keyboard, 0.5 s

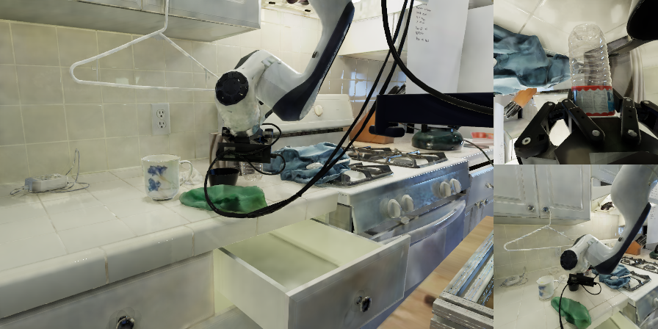R 13 140 975, 13 45 88, -99 -1 15, 63. Camera 249, 0 20 98, 100 0 0

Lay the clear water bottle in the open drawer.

> d26 r37 s51 k20 e6 j8 x1
